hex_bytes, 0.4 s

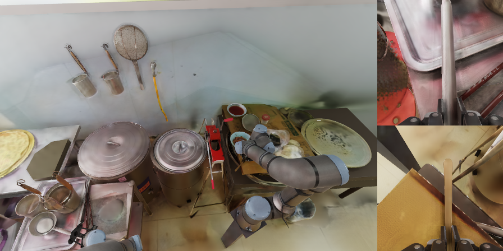R 408 1130 676, -16 97 -16, -71 0 70, 10. L -582 1169 191, -56 82 14, 24 0 97, 20. Camera 1198, 0 74 67, 100 0 0

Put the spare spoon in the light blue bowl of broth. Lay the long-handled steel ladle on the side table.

8A87AC41B777802A28FEBB547C54B49068D56C8FEE
